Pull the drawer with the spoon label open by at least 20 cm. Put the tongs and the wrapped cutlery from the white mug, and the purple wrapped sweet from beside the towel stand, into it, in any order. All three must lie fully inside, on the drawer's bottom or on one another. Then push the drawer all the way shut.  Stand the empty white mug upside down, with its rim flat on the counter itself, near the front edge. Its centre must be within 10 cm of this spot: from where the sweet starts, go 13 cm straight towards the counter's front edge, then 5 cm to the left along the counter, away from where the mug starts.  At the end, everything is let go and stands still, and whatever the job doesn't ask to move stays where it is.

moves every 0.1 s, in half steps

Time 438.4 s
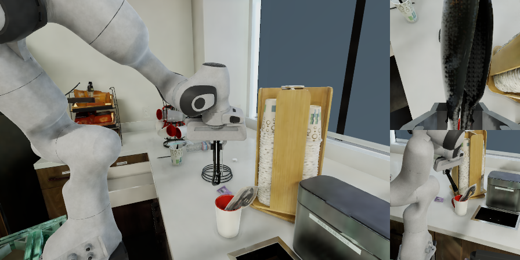C515 R516564411503596526599500487022e425468336

R477492496493498499500
R481492497494498500500
R483494496494498500500
R481492497493498499500
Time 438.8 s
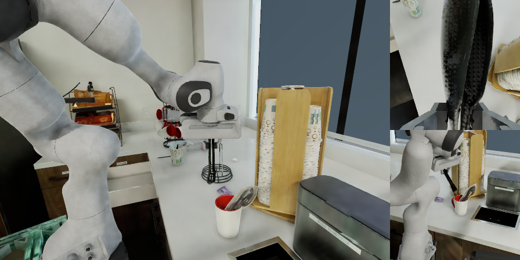C515 R512563411503597522599500489022e421468335

R484494497
R485496495494500500500
R486494498494498500500
R486494498494498500500
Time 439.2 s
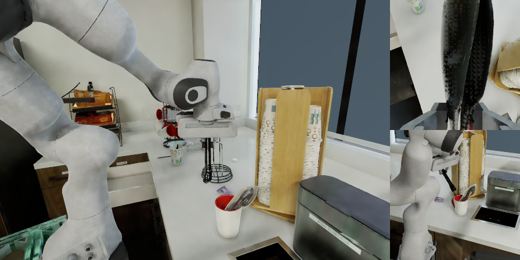C515 R509562411502598519600500491022e419469334

R491496498
R497498495
R498498496
hold
hold
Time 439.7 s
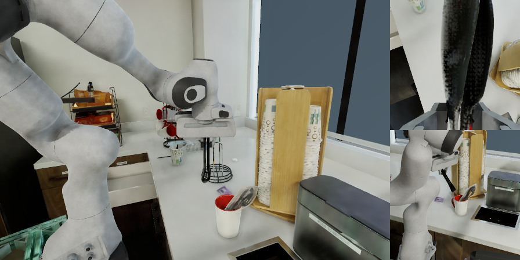C515 R508562411502598519600500491022e419469334

hold
hold
hold
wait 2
R503498505497500497500e503496508
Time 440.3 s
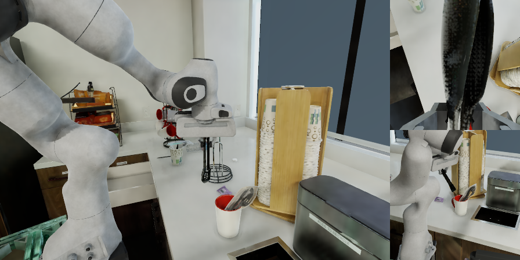C515 R508562411502598518600500491022e419469335

R506494524493500496500e509486526
R508490555485498493500e520474557
R509490590481498489500e531464590
R498494625479496485500e534462614
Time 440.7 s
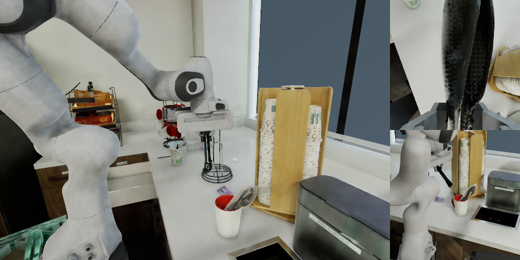C515 R509560424509599508599492493022e422464346

R479504653478492483500e532470631
R448522680479488485500e530478645
R413546702482484487500e526492660
R372574706485482493500e518508663
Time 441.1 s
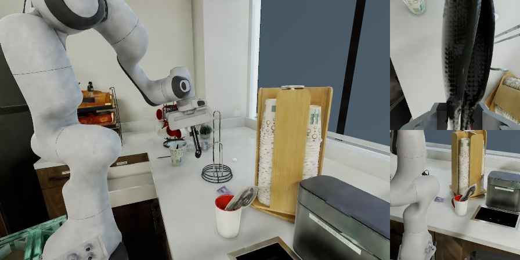C515 R493566462520598495598481506022e427461375

R333596697490482496500e509522661
R295612677492480503500e501536652
R268620643493480508500e493548639
R257620607494484513500e487554626
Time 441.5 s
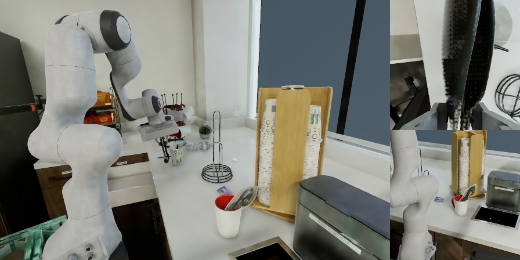C515 R447590496518598491596484523022e426469405

R261608571496488517500e485558606
R283592540494490519500e485556588
R313572518494492519500e485548569
R359550507495496515500e489538549
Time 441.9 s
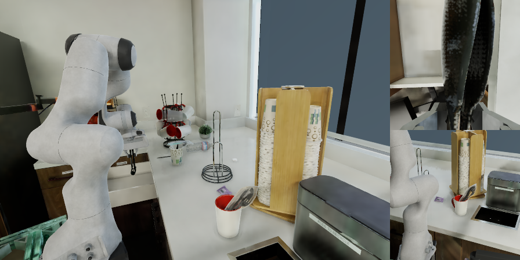C515 R402608502506599488595498530022e423479422

R424526503498500509500e495522527
R476510503e499508510
hold
hold
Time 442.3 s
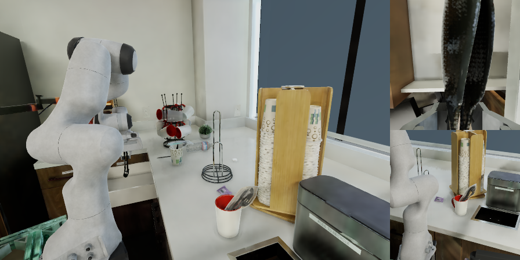C515 R396610503504599488595500530022e422481425

hold
hold
R487520515497498500500
R474538530494500498500
R466550539491500498500
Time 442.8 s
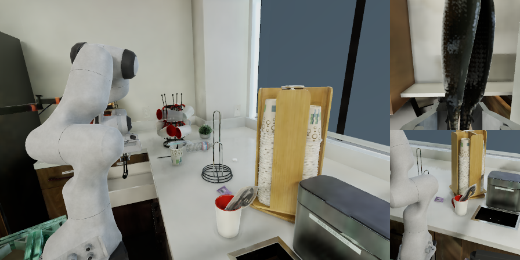C515 R393615506504599485595501531022e421486430

R468548541493500496500
R470542538493500496500
R469544536493500496500
R466546537493500496500
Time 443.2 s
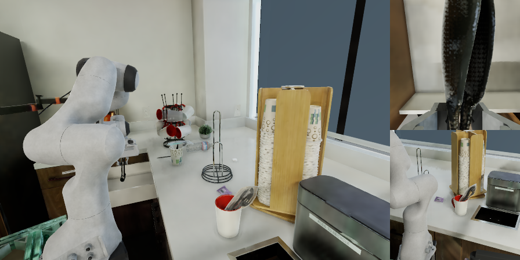C515 R386625513506598480595501531022e418498439

R470544538493500496500
R470544538493500496500
R469544539494502498500
R467546538494502498500
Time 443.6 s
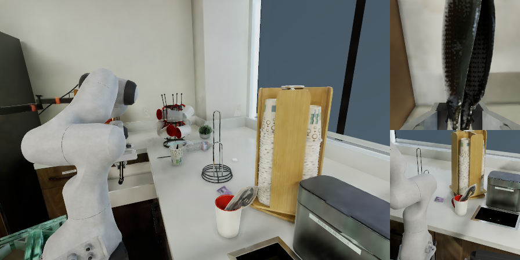C515 R379634521508597476595500531022e413512446

R467544538491500498500
R470546535491500498500
R473548535493500499500
R482558524
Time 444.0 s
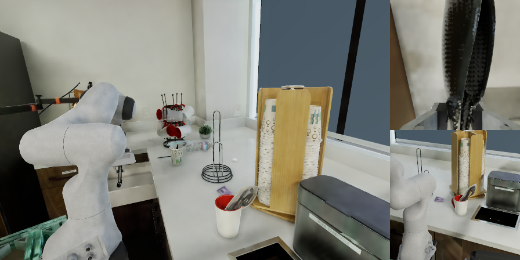C515 R373645527509595471595500531022e408528450

R487562515496500499500
R495562506
R496560505
R499548504
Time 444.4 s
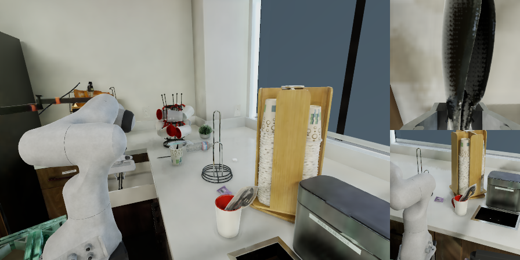C515 R372658528509595470595500531022e405541451

R500540503
R499534504
R497534503
R499536502
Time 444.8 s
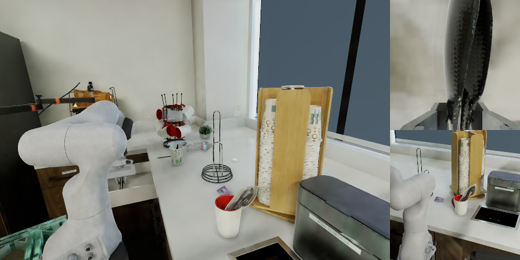C515 R372665528509595470595500531022e404549450

R500538500
R500522500500500500514
R499508502500500500514
R499496502500500500523
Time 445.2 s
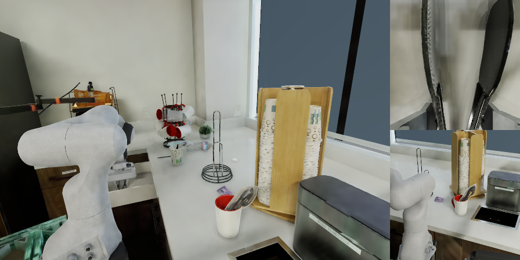C515 R372669528509595470595500531042e403554450

R499498502500500500512
R500500500500500500524
R498498499500500500513
R498464499500500500508
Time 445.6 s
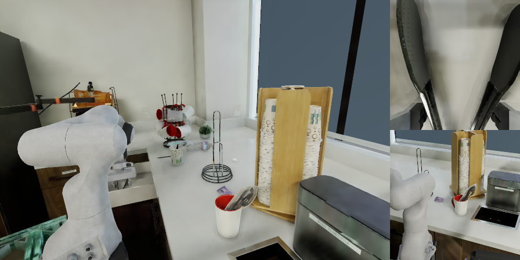C515 R372669528509595470595500531067e403551450

R500430500
R512400486502500501500
R525400471506500502500
R540416447510502504500
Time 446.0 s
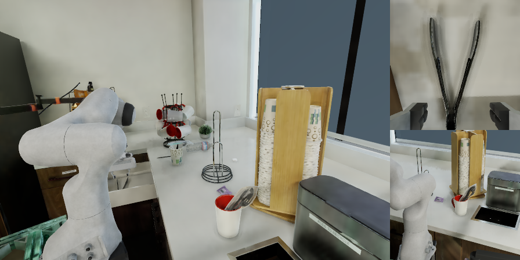C515 R376649526509596473595500531067e408529450

R549426437513500506500
R552428431513500506500
R552426434515500505500e536380452
R549424437515500505500
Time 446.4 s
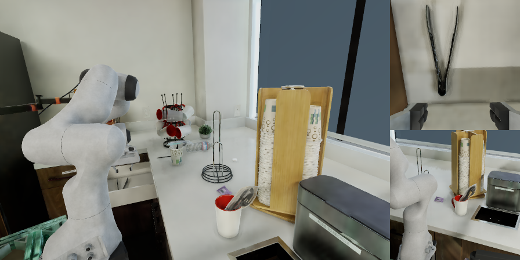C515 R387633513506598482595500530067e417503442

R546426437515498505500
R552426437513498506500
R552424437513500506500
R549424437513500506500
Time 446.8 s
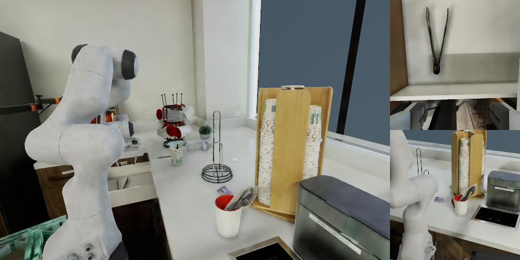C515 R398618501503600492595500530067e422484427

R546426437513498506500
R539438446512498505500
R534448455510500504500
R512474476
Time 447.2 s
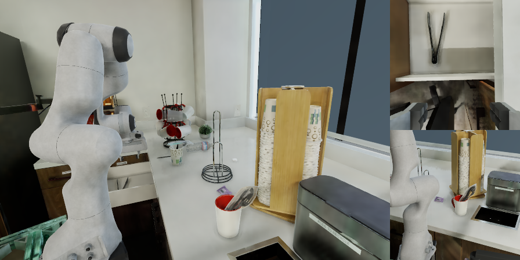C515 R406605491500600500595500530067e424472413

R501494493
R495504503
R496502505
R497500503
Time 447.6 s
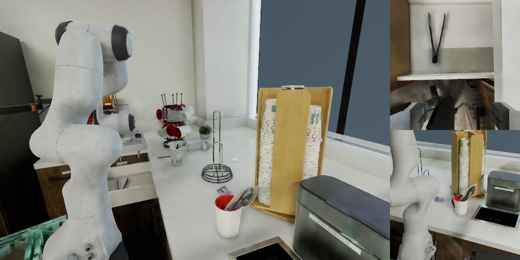C515 R406605491500600500595500530067e424471412

hold
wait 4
R523496498500498497500e504498495
R584486488496492489500e513488479
R672470469491484477500e521478455
